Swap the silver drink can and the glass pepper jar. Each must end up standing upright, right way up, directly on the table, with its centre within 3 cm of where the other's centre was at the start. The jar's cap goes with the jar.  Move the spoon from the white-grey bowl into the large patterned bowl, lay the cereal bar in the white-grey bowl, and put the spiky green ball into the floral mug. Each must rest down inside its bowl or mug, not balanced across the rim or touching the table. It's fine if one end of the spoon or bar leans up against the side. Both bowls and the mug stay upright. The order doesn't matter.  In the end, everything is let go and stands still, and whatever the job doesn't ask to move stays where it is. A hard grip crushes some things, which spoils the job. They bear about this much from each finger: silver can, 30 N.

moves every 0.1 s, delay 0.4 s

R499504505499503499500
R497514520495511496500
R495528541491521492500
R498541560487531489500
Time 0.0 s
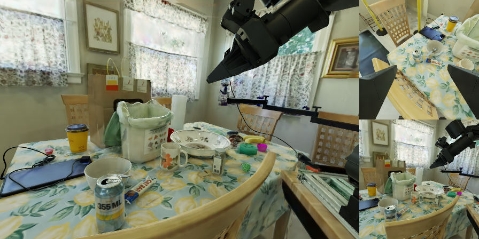C512 R510495336425565513517499599086

R506552574485539487500
R517559582483546487500
R529565584483549487500
R542567580484550488500
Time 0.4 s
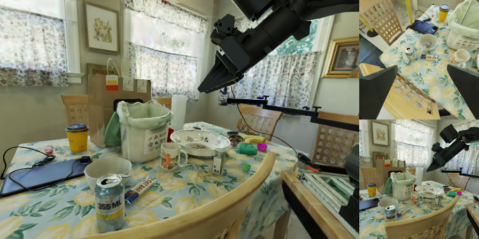C512 R508506351437574523542507591086

R551565572486549489500
R555559560488545491500
R552549546491539492500
R542537531493530494500
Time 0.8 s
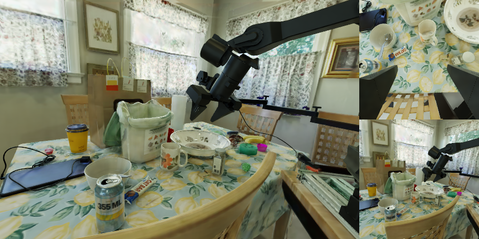C512 R520533386475590535590509542086

R526521517496518496500
R511509507499507499500
R501501502
hold
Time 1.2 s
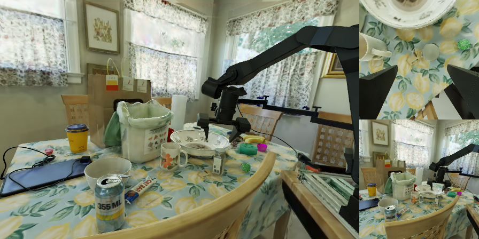C512 R542554406505596528599499487086

hold
hold
hold
hold
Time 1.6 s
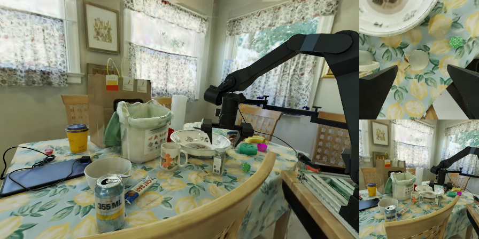C512 R545556408507596526598498481086

hold
R501499500500499500500
R504500499500496500500
R508500498501492501500
R511500497502488502500
R514500496503484503500
R516500494505482503500
R516500493506481502500
R517500492507480502500
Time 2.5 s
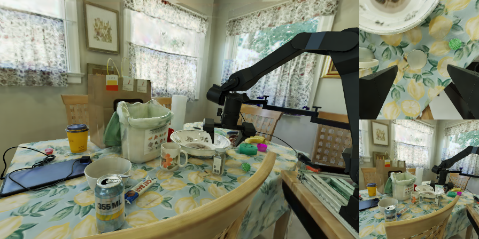C512 R547556407503596528600500491086

R517501491509479501500
R516502490510480501500
R514502490510481500500
R514502491509483499500
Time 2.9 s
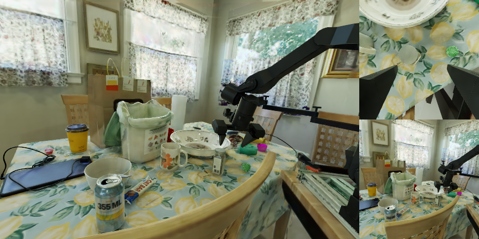C512 R553555404491593535599503517086

R511503491508486499500
R508502493506490499500
R505501496504494499500
R501500498501497500500
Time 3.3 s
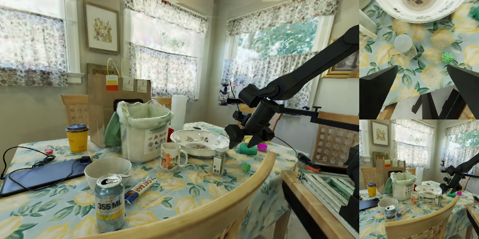C512 R559555400480588543591500542086

hold
hold
hold
hold
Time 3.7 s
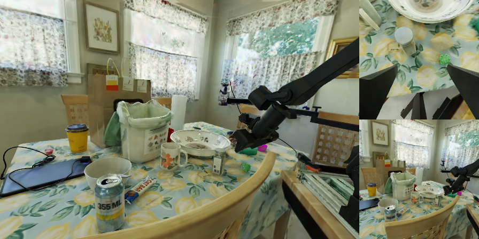C512 R561555398476586546586497551086

R497500502500497499500
R489500507498489497500
R480499513497479495500
R474500517496473495500
R473501518496472496500
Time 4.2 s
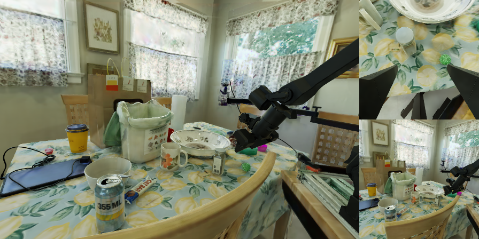C512 R560555398475586545586497552086

R477503515497476497500
R485503509498484498500
R493502504499493500500
hold
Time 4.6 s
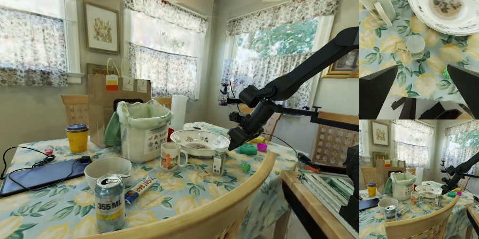C512 R550556403467589531564496577086

hold
hold
hold
R498505500500500500495
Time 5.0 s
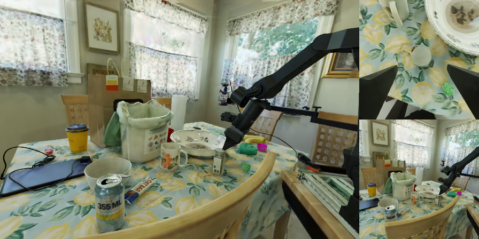C512 R546557405464590525552497585086

R496509501500500500495
R496512502500500499491
R496513502
R495513502500500500493
R496513503
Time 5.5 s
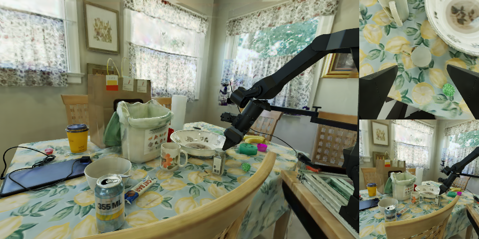C512 R546558406464590525552497586077

R496513503
R496512502
R498508501
R498507501
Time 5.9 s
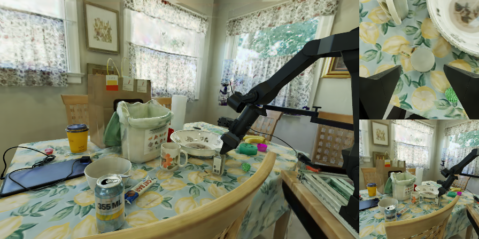C512 R544563407464590525552497586073

R498508502
R498508502
R498508501
R497507501
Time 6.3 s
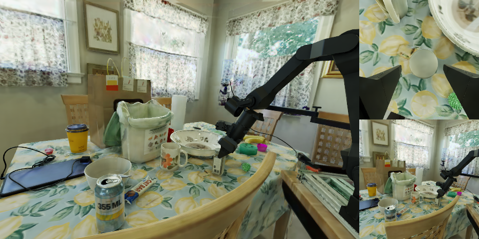C512 R543567407464590525552497586072

R498507501
R499506501
R500503500500500500495
R500501500500500500495
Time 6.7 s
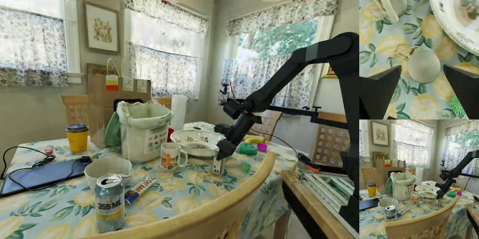C512 R542570408464590525552497586072

R500501500500500500491
R500501500500500500491
R500500500500500500495
R500501499499500500491
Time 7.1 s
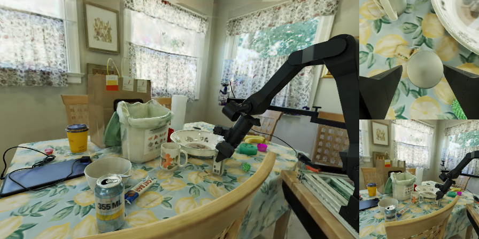C512 R542571408464590525552497586064

R500500500500500500491
R500500501500500500491
R500500500500500500491
R500500500500500500491
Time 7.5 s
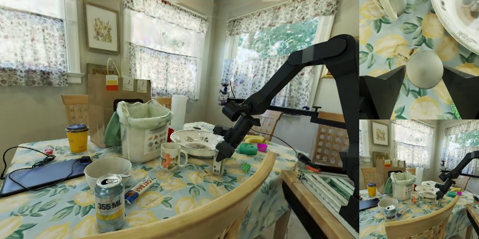C512 R542572408464590524552497586050

R500500500500500500491
R500500500500500500495
R500500500500500500495
R500494500500500500495
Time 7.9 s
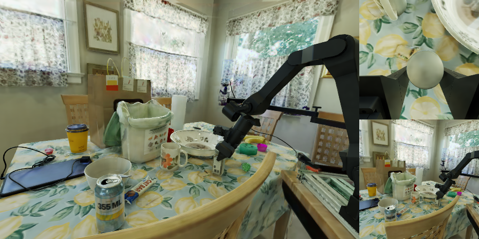C512 R541572408464590524552497586040

R500488500500500500506
R499484500
R499484501
R500490501
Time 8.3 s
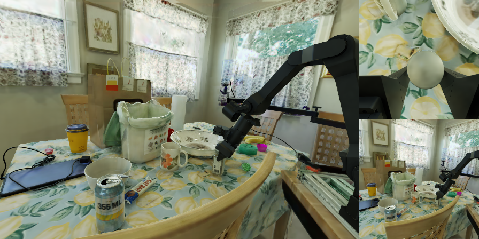C512 R542571408465590524552497586039

R499496501
hold
hold
hold
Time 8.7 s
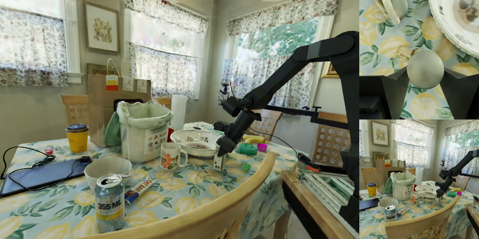C512 R542566408465590524552497586040

R489499496500497500500
R464499485500489500500
R435499468500479500500
R417500450500473500500
R417500439500472501500
R431500440501476501500
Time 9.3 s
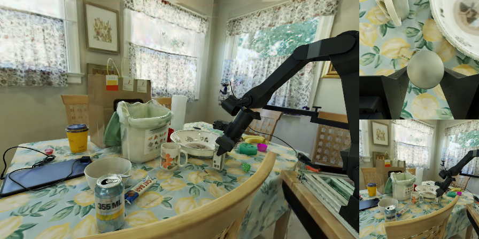C512 R536566406464590522547497588040

R458500458500484500500
R483500482500493500500
R497500498
hold
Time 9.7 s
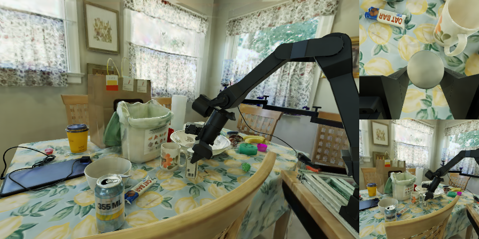C512 R505566382457590507512498599040

hold
hold
R500505500
R499510500
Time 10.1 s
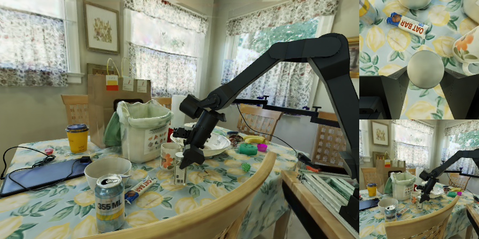C512 R501566377457590505506498600040

R499512500
R500510500
R500508500
R500507500
R500504500500500499528
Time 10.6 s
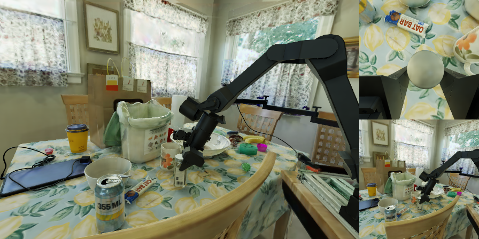C512 R501569378457590505506498600040

R500501500500500500528
R500500500500500500518
hold
hold
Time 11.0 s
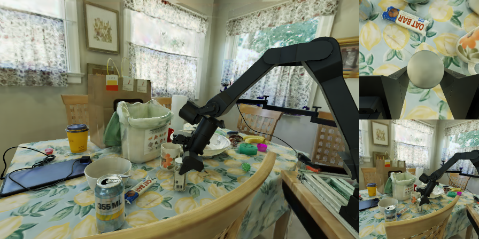C512 R501572378457590505506497600049

hold
hold
R501495500500500500516
R502489500500500500516
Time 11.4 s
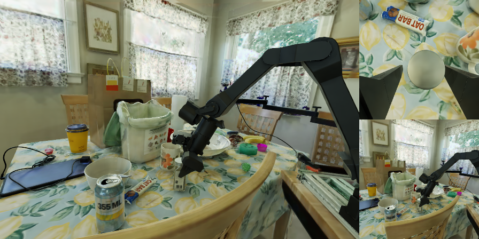C512 R501572378457590505506497600068

R502485500500500500510
R501485499
R501485499
R501485499
R501485500
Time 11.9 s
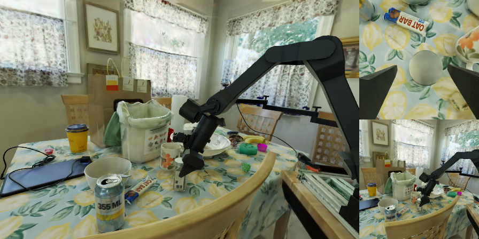C512 R502569377457590505506497600084

R502485500
R502485500
R501485500
R500491500
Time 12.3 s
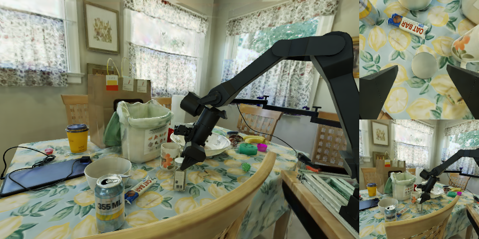C512 R502563377457590505506498600084

R500497500
hold
hold
R490498494500498501500
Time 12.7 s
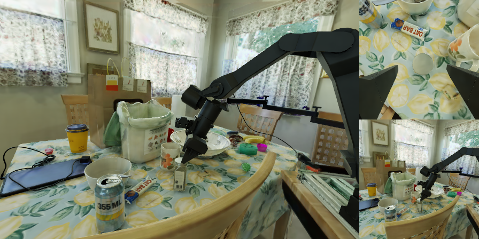C512 R503558377457590505506497600084

R465494478500493502500
R435489454500487504500
R419488431500483505500
R421488418499482505500
R438491421499485504500
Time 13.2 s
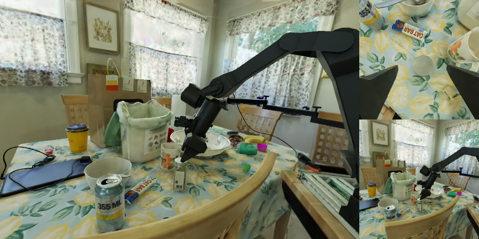C512 R497557375456590503502497600084

R462495444499490503500
R485498477500496502500
R497500497
hold
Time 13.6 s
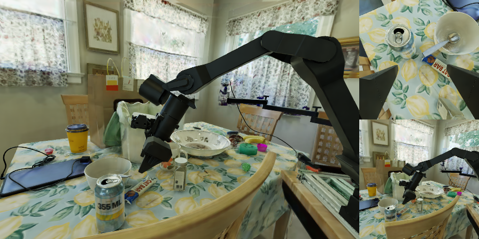C512 R468553343451587491478497597084

hold
hold
hold
R498505498
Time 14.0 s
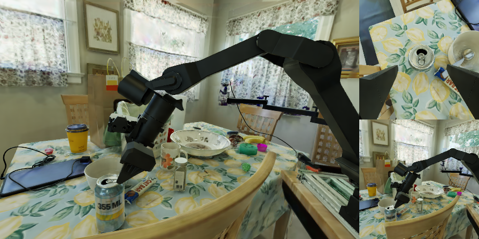C512 R464552338450586490475497597084

R495509498
R493512499
R493511499
R493510498
R494512499499500499500
R494512498
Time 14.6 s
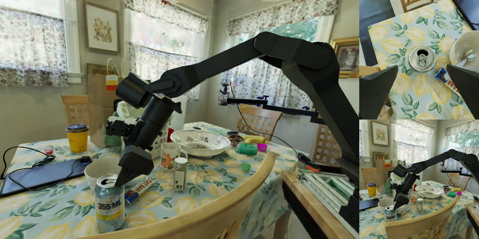C512 R463555337450586489475497597084

R495512499
R497507500
R497506499
R496507499
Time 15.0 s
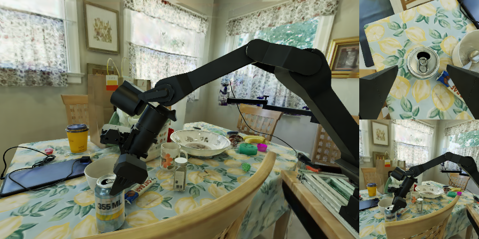C512 R461560337451586489474498597084

R496508499
R496507500
R496506499
R497507500
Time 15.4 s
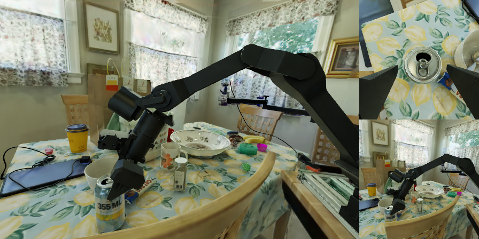C512 R459563336451586489475498597084

R498505500
R499502500501500500495
R499500500500500501495
R499500501500500501492
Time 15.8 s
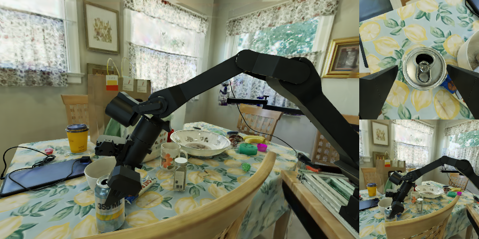C512 R458566336451586489475498597084

R500501500500500500492
R500500500500500500492
R500499500500500500492
R500501500500500500492
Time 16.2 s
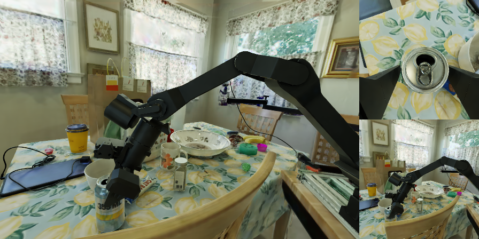C512 R458566336450586489474498597078

R500500500500500500492
R500501500500500500492
R500500500500500500495
R500499500500500500506
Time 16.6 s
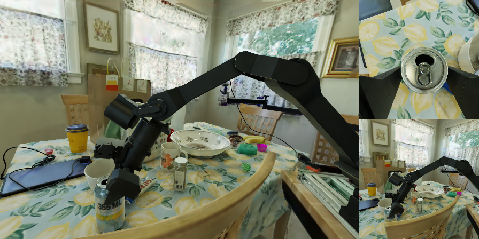C512 R458566336451586489474498597064

R500494500
R500488500
R501485500
R500484500
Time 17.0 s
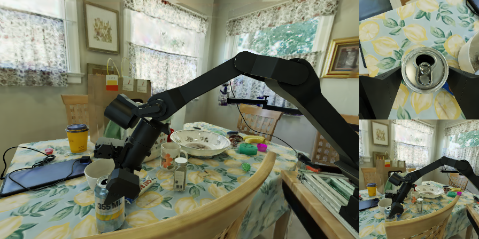C512 R458566336451586489474498597063

R500491500
R500497500
hold
hold
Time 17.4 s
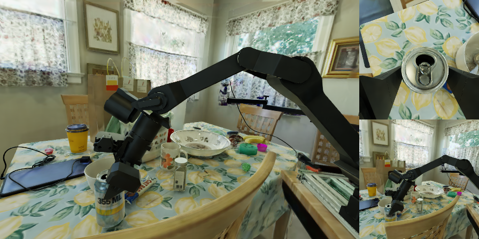C512 R458562336451586489474498597063

R503493501
R511475503500502500500
R524453504499505500500
R538436505499507499500
R550428505499508499500
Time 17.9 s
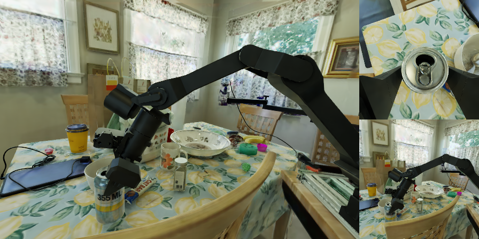C512 R458560336451586489475498597063

R558429502499508499500
R562436501498507500500
R560448499498507499500
R550462497499506499500
